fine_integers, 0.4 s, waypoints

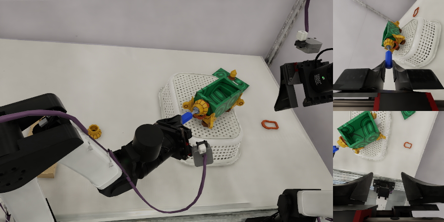R 219 -300 267, 56 10 -82, 18 -98 0, 90. L 233 -31 169, 62 -78 -2, -39 -28 -88, 21. Camera -249 190 731, 66 -24 -71, -15 -97 19
21873,-30023,26674,-29323,-2691,-9241,9050,23295,-3066,16940,-11910,18060,-21067,2065

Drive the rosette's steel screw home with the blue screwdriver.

21864,-30015,26650,-29317,-2688,-9226,9060,23463,-3033,17257,-10914,18104,-20626,0
